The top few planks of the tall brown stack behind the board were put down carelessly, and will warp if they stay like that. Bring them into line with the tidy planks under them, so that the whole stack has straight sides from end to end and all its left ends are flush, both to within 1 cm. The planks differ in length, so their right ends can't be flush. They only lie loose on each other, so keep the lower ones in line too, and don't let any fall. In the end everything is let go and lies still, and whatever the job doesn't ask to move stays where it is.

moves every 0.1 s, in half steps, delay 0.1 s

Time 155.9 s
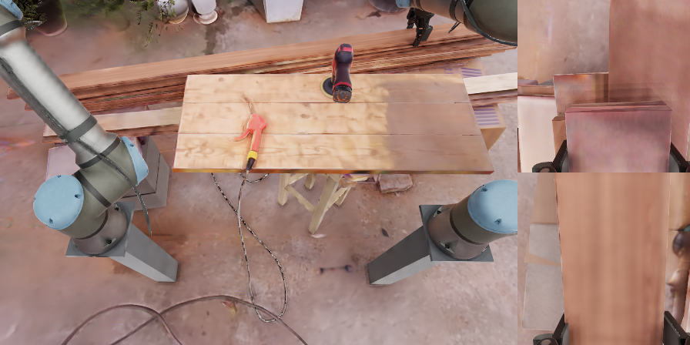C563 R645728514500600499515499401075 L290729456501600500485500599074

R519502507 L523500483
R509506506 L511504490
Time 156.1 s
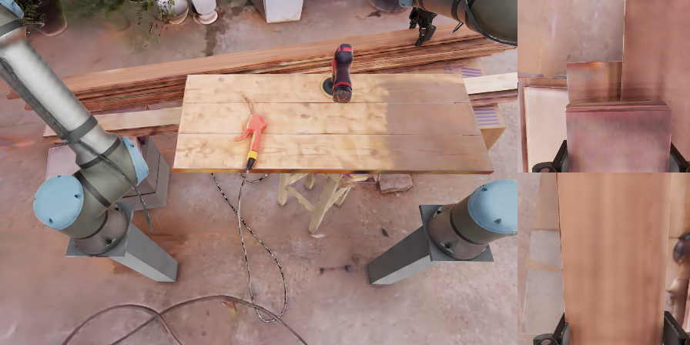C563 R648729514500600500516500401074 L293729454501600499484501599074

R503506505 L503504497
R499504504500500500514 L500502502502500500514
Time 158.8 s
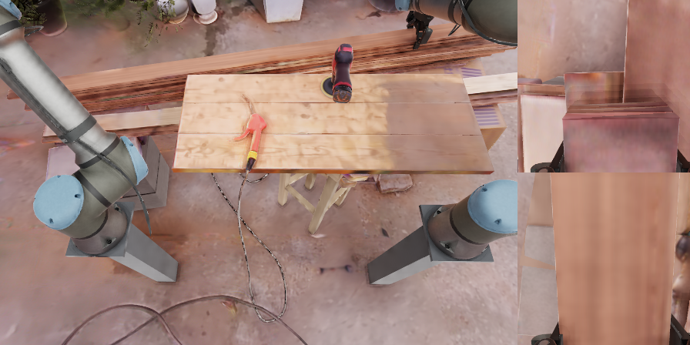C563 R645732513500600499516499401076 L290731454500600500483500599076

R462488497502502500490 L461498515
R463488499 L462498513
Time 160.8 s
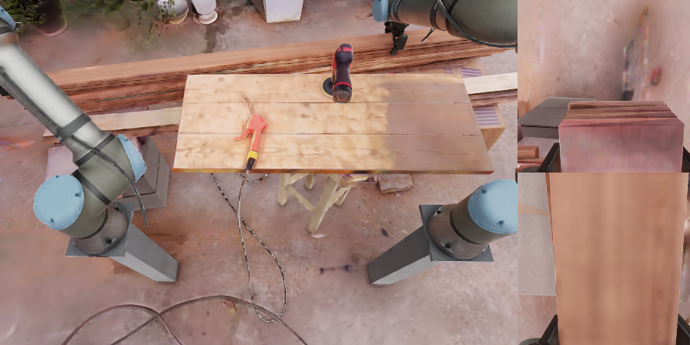C563 R624736510500600499514499401087 L267736462501600500486500599087

R498498501502500500476 L500500500502500500476
R498498501502500500476 L500498500502500500476
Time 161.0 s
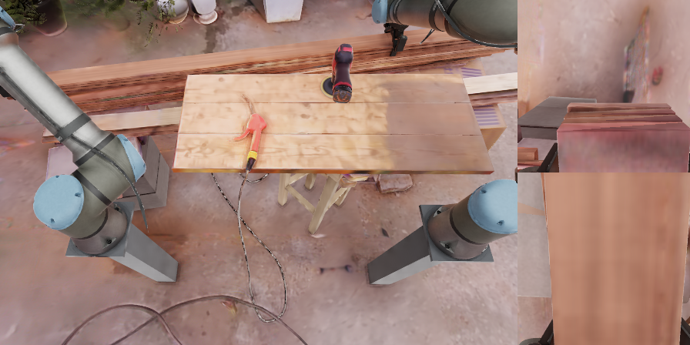C563 R624737510500600499514499401087 L267737461501600500486501599087

R498498500500500500477 L500496500500500500477
R498496501500500500486 L498496500500500502486
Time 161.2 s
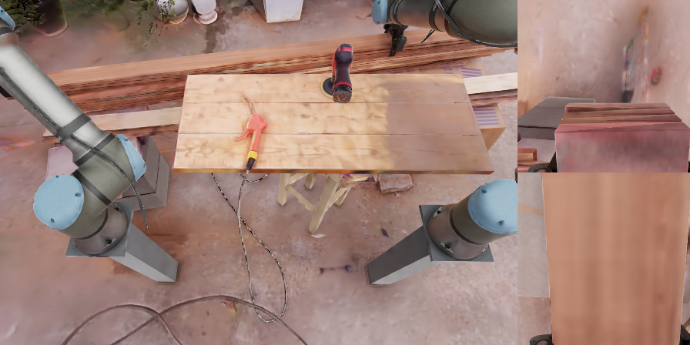C563 R624737510500600500514500401078 L267737461501600500486500599078

R498496501500500500486 L498496501500500502486
R499496504502500500486 L499496504501500502486
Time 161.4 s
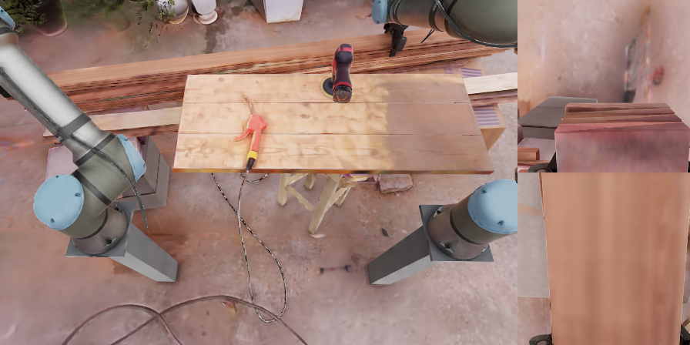C563 R624737510500600499514499401078 L267737461501600499486501599078

L500496502
hold
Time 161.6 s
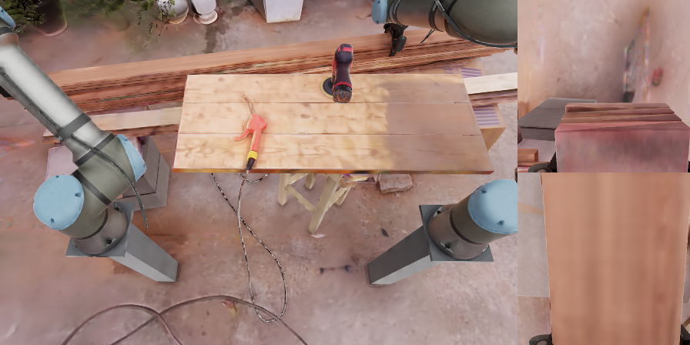C563 R624737510500600499514499401078 L267737461500600500486500599078

hold
hold
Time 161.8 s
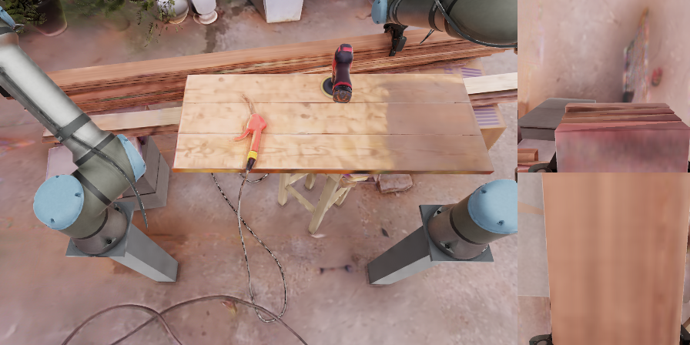C563 R624737510500600500514500401078 L267737461500600500486500599078

R500496500
R500494500 L500498500
R500490500 L500496500
R500490500 L500494500
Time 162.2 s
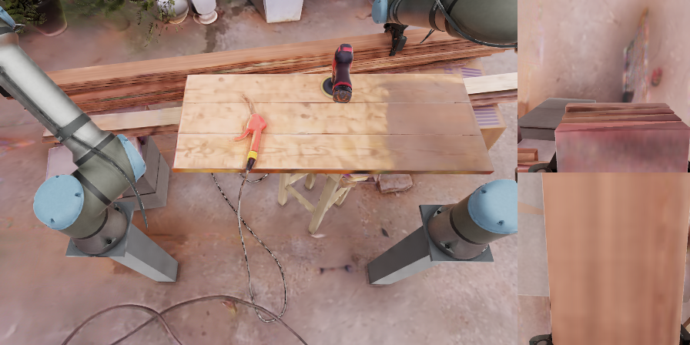C563 R624736510500600500514500401078 L267737461500600500486500599078

R500488500 L500492500
R500488500 L500492500
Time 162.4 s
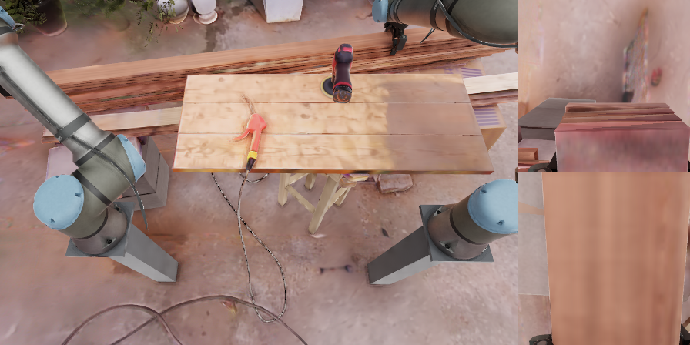C563 R624735510500600500514500401078 L267736461500600500486500599078

R505486503 L506492499
R511488507 L513494497
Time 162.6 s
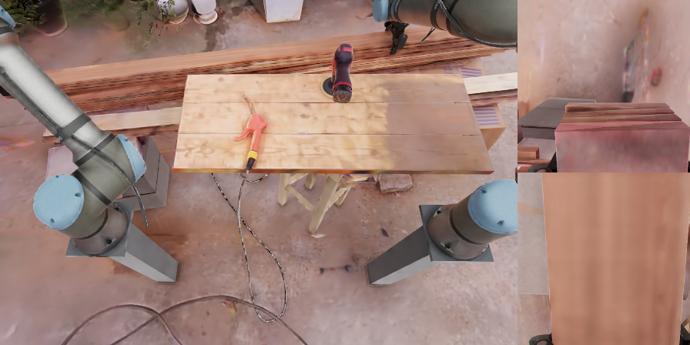C563 R624734510500600500514500401078 L267735461500600500486500599078

R521492513 L526496494
R527498517 L532498493
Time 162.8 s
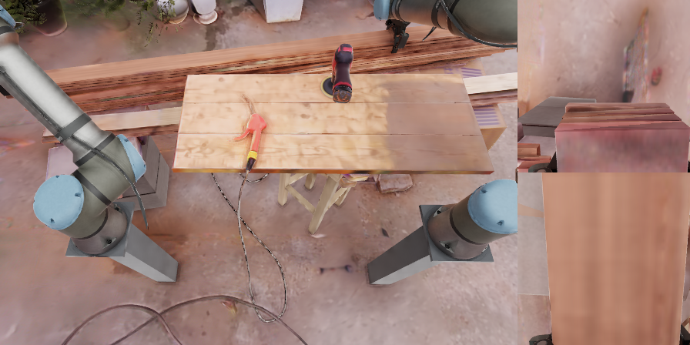C563 R626733511500600500514500401078 L268735461500600500486500599078

R533502518500498500490 L537500492500498498490
R533506516 L537502492
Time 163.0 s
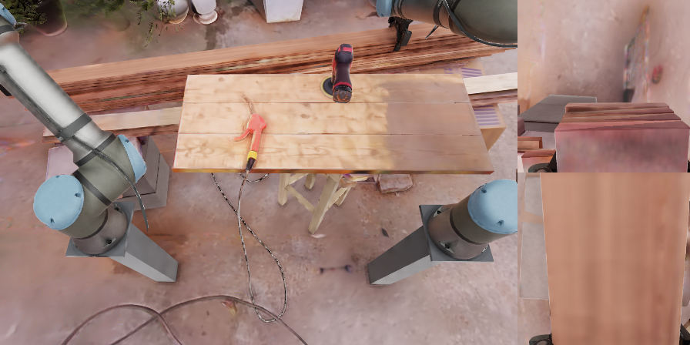C563 R628732513500600500514500401078 L271734461500600500486500599078

R533506518 L537502492
R531506518498498500490 L537500492500498500490
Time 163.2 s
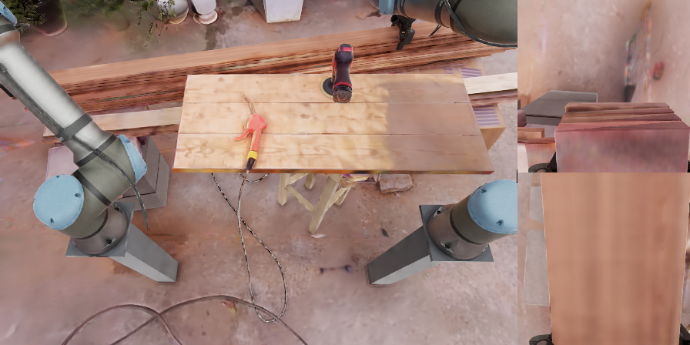C563 R632732515500600501515501401078 L276735460501600500485500599078

R531506516 L537498492
R531506516 L537500492
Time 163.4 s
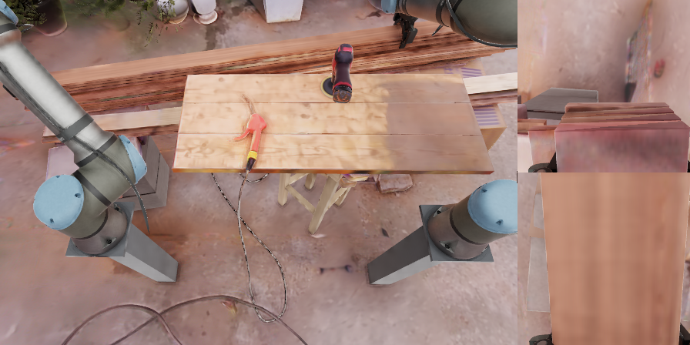C563 R634732516500600500515500401078 L278735459500600500485500599078

R531506516498498500490 L537500492500498500490
R531506516 L537502492
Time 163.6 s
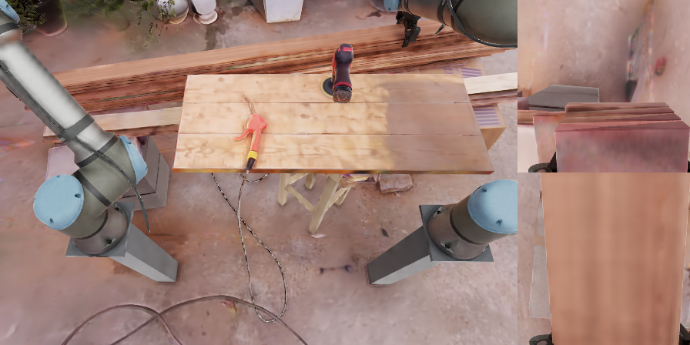C563 R638733518500600500516500401078 L282735458500600500484500599078

R533506516500496500490 L539500493500498500490
R531508516 L537500492
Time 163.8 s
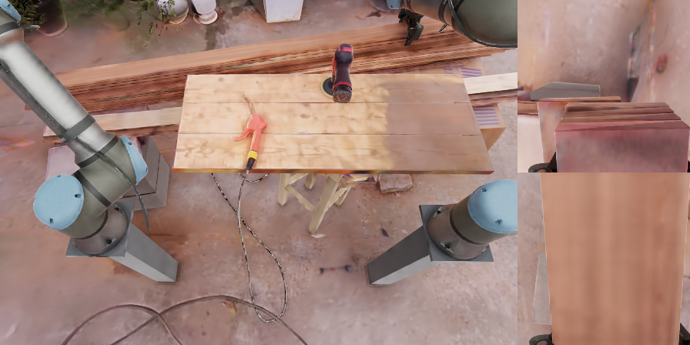C563 R640732520500600500516500401078 L285735458500600500483500599078

R533506518 L537500492500498500490
R531504518 L535500492
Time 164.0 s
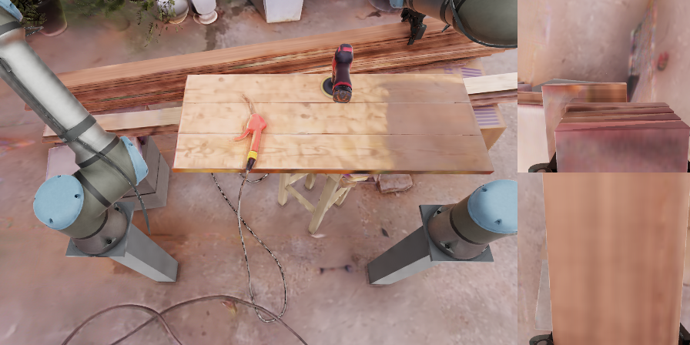C563 R643733521500600501518501402078 L288735457500600500483500598078

R533504516498498500490 L537500492500498500490
R531506516 L537500491
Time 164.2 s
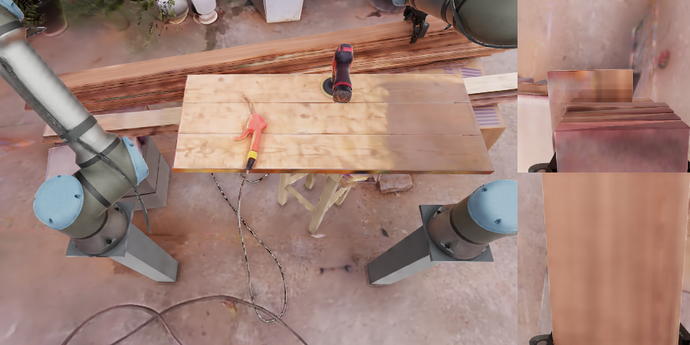C563 R646732523500600501518501402078 L292734456500600500482500598078

R533506516 L537502492500498500490
R531508516498498500490 L537500492
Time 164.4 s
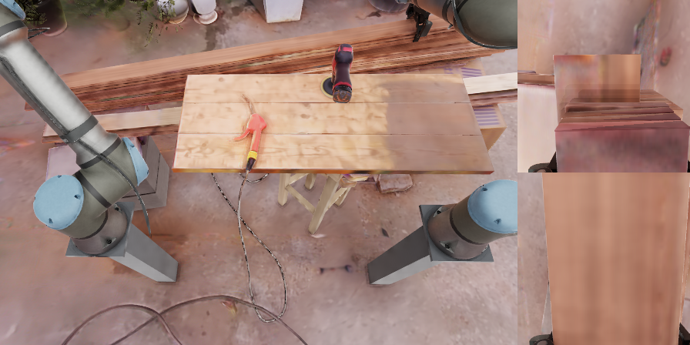C563 R649732525500600500519500402078 L295735456500600500481500598078

R533506516 L537500492500498500490
R533506516 L537500492
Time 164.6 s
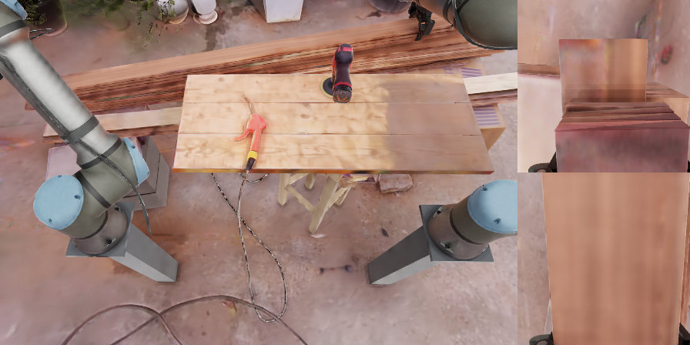C563 R651732526500600500519500402078 L298735455500600500481500598078

R526506512500498500490 L530504495
R520506509 L524506495500498500490
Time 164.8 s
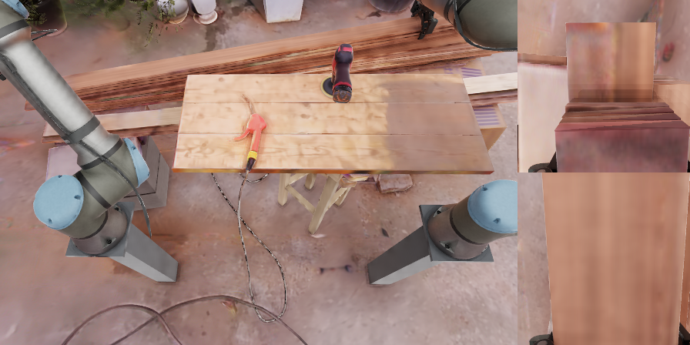C563 R654732528500600500520500402078 L301735455500600500480500598078

R511506505 L511510497
R505506503 L505512497
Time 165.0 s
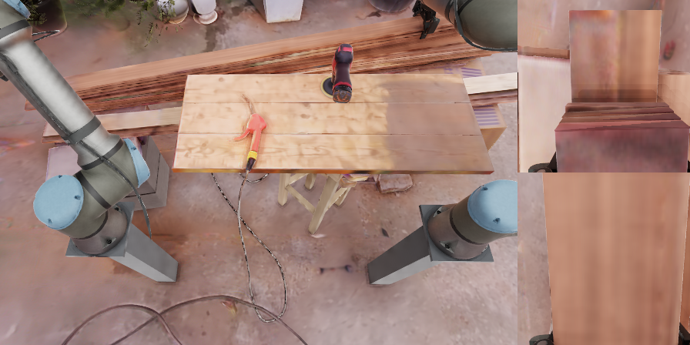C563 R656732529500600501520501402078 L303735454500600500480500598078

R500506498 L499510498500500500514
R501506496 L500510498500500500510
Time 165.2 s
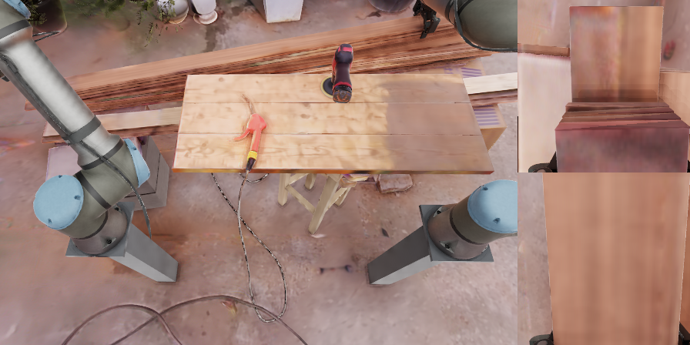C563 R656732529500600501521501402078 L304736454500600500480500598078

R501506496 L471506491500500500510
R500506498 L444506484
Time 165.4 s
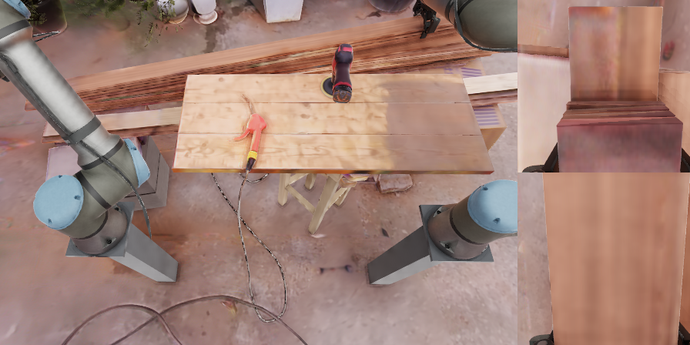C563 R656733529500600501520501402078 L303736454500600501479499598086

L407506477
L393506474
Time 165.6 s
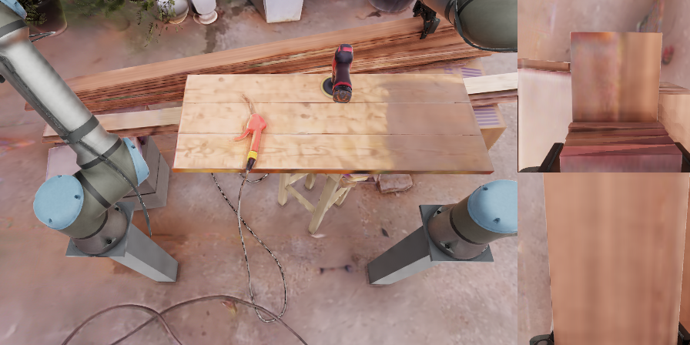C563 R656733529500600500520500402078 L297736453500600501479499598087

L403506476
L423506479
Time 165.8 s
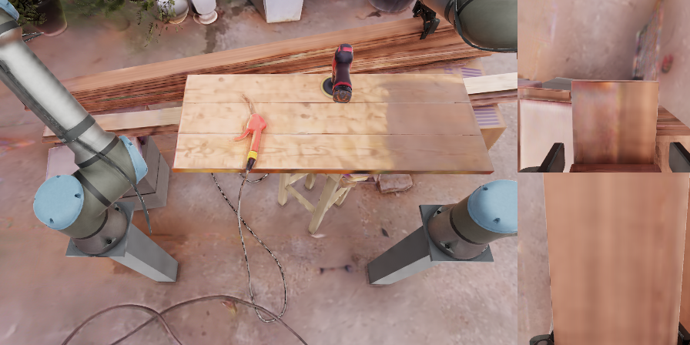C563 R656733529500600500520500402078 L287735451500600501479499598087

L462508489
L483508492
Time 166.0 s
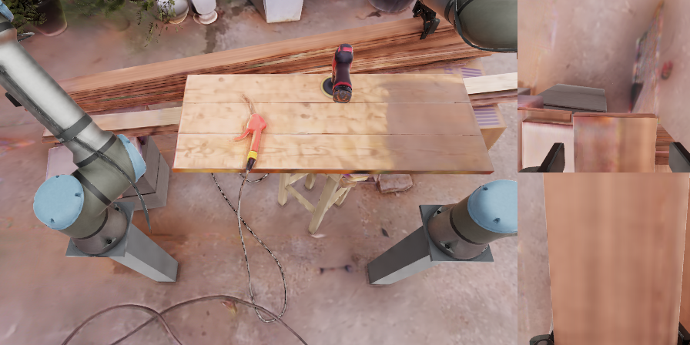C563 R656733529500600500520500402078 L281735450499600501479499598087

L501508496
L501506496
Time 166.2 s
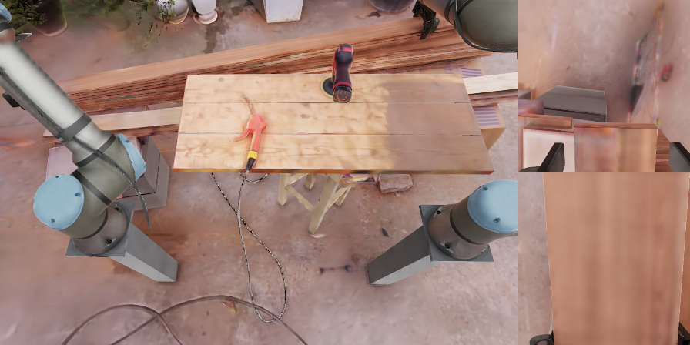C563 R656733529500600500520500402078 L279736449500600501479499598087

L501506496
L501506496
L500504498
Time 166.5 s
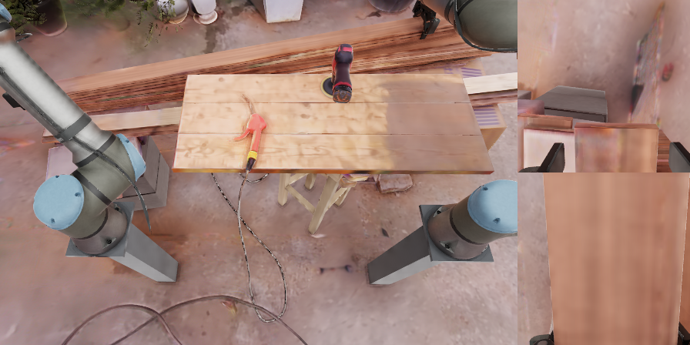C563 R656733529500600500520500402078 L280736449500600501479499598087

hold
hold
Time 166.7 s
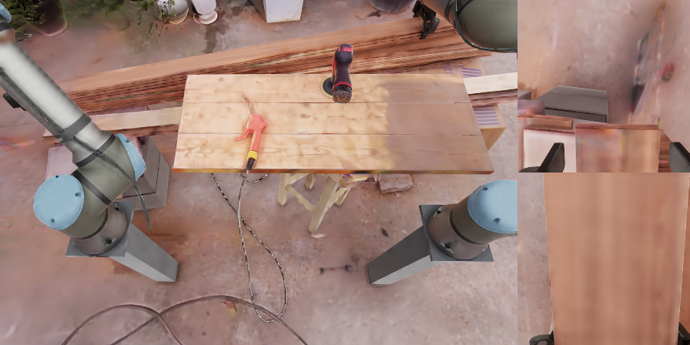C563 R656733529500600500520500402078 L280736449500600500479500598087

hold
L500502500
L501504502498504500500
L501508502
L499510504
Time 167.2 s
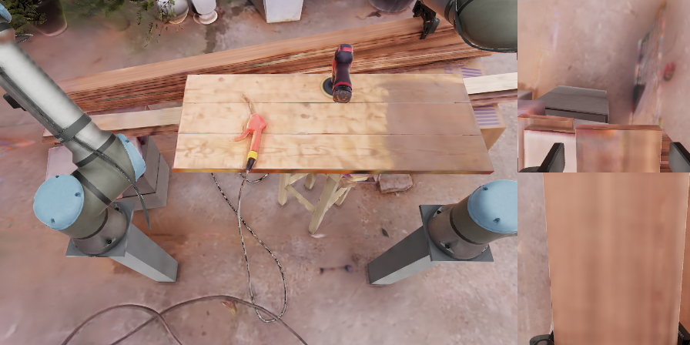C563 R656733529500600500520500402078 L280737449500600500480500598087

L500512502
L500516502
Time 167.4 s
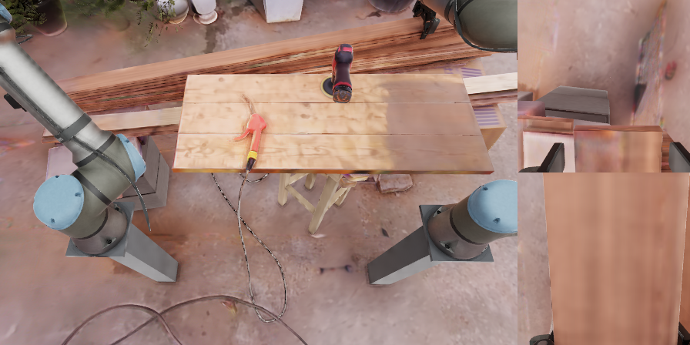C563 R656733529500600500520500402078 L280738449500600499481501598087

L500512502
L500510502
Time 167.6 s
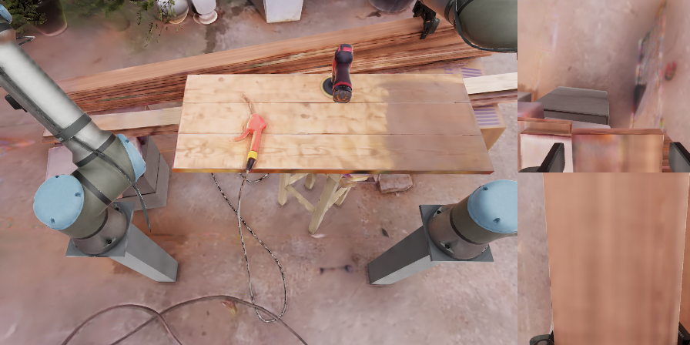C563 R656733529500600500520500402078 L280739449500600500481500598087

L500502502502502500476
L500500502502502500476
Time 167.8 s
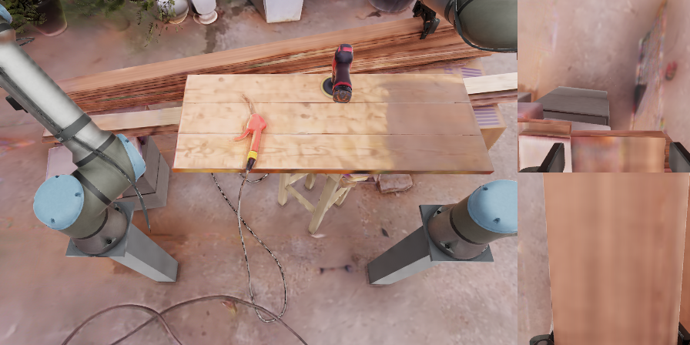C563 R656733529500600500520500402078 L280740449500600499481501598087

L502498500500502500477
R500500498 L500498500500500500490
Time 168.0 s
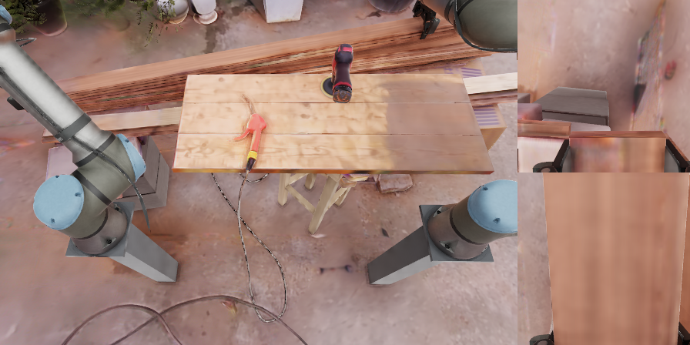C563 R656733529500600500520500402078 L280740449500600500482500598074

R500500500 L500498500500500500490
R500500500 L500498502502500500490
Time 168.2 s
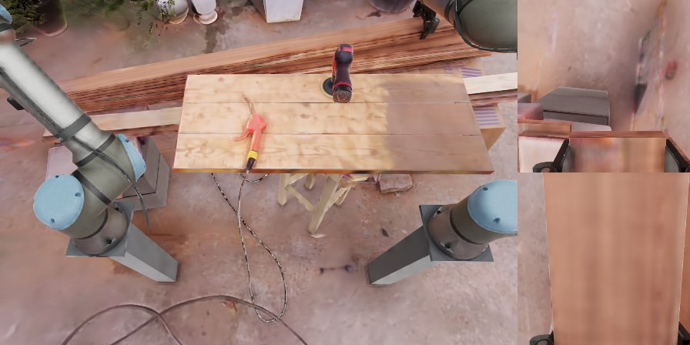C563 R656733529500600500520500402078 L280740449500600500482501598074

hold
hold
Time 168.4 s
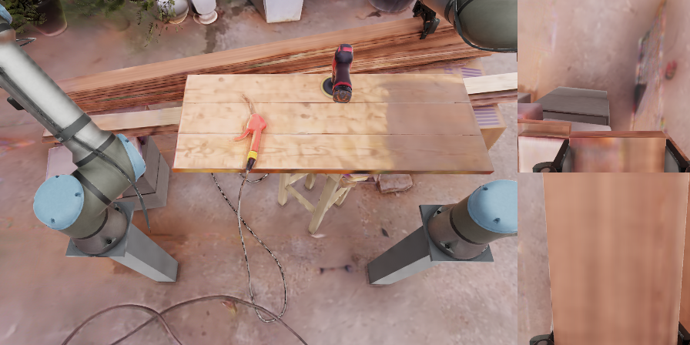C563 R656733529500600500520500402078 L280740449500600500482500598074

hold
hold
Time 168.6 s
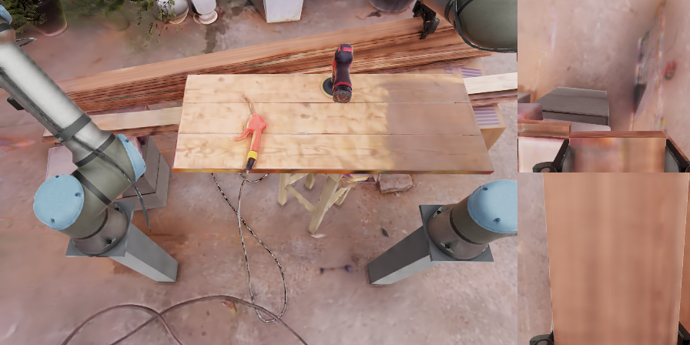C563 R656733529500600500520500402078 L280740449500600500482500598074

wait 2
L500496500
L500492500
L500490500500502500490
L500490500
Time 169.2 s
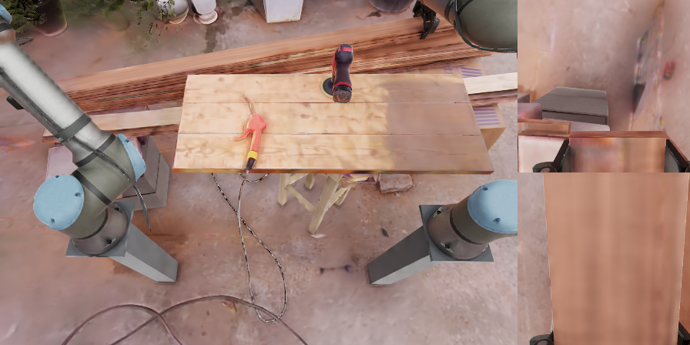C563 R656733529500600500520500402078 L280739449500600500482500598074

R496500499 L495494503498504500490
R492500498 L490496508
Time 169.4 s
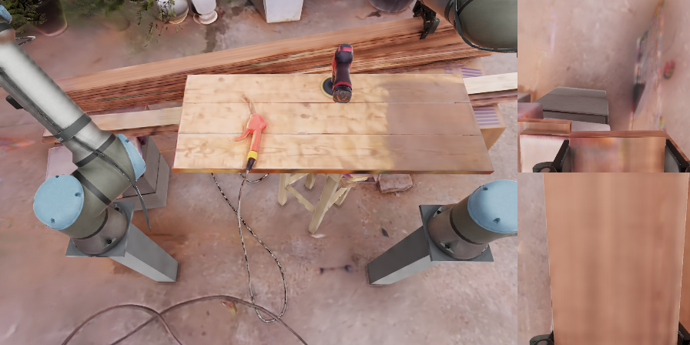C563 R656733529500600500520500402078 L280739449500600500483500598074

R486498497 L482500514500504500490
R484496498 L480504516
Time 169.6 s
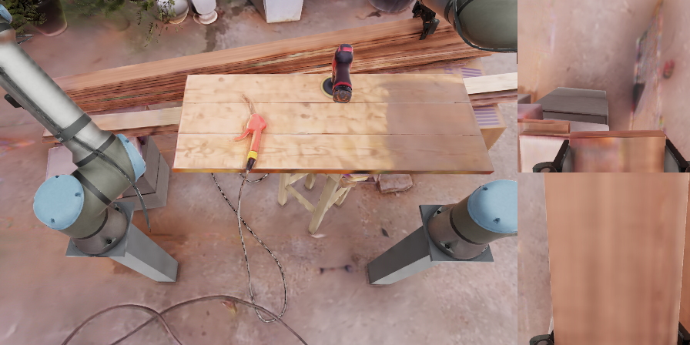C563 R656734528500600500520500402078 L279738450500600500484500599074

R482496498500502500490 L477504519500504500490
R480498497 L475504519
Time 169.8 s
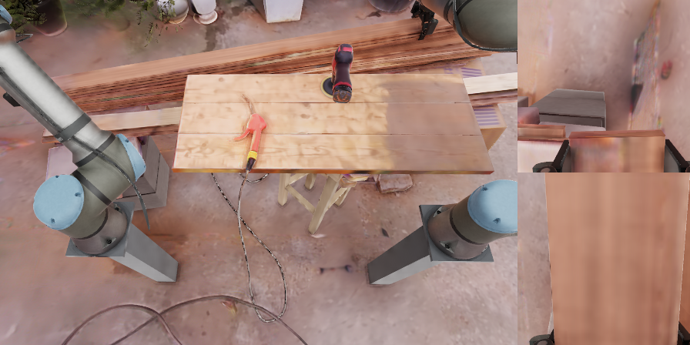C563 R654734528500600500520500402078 L277738452500600500484500599074

R484496498 L480504514
R488496499 L485504511
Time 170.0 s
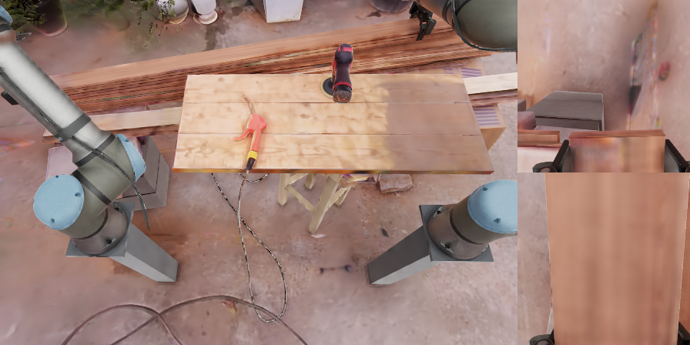C563 R652734528500600499519499402078 L274738454500600500485500599074

R494496501 L491504504
R496496501 L493504502
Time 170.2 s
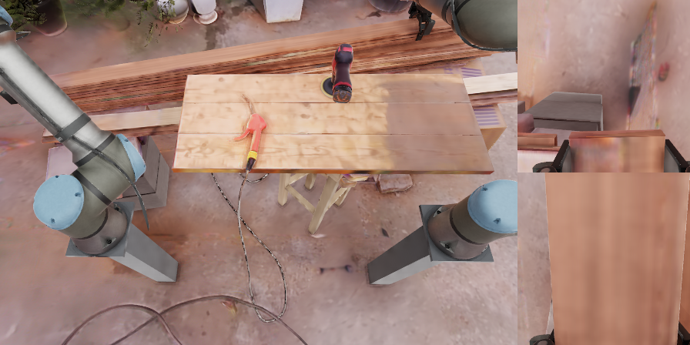C563 R652734527500600499519499402078 L274738454500600500485500599074

R498496501
R498496501
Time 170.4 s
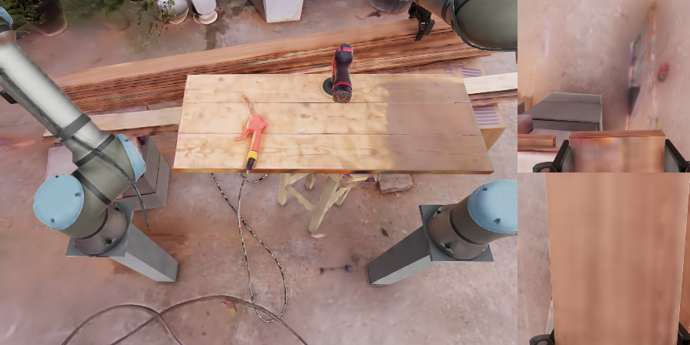C563 R651734527500600499519499402078 L274738455500600500485500599074

R498496501
R500496502
hold
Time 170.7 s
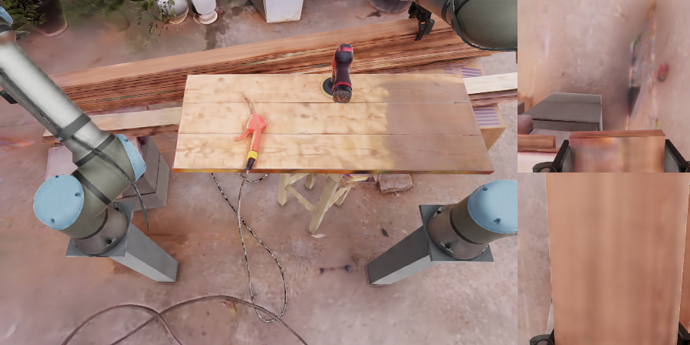C563 R651733527500600500519500402078 L273738455500600500485500599074

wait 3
R506500501 L506500501500502500490
R512500501 L511500505
R523500499 L520500511
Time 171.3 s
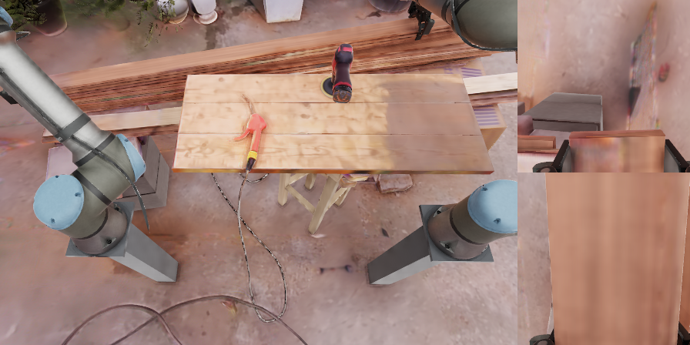C563 R651733528500600500519500402078 L274739455500600500486500599074

R531502499500502500490 L529498515500504500490
R535504498 L533498516
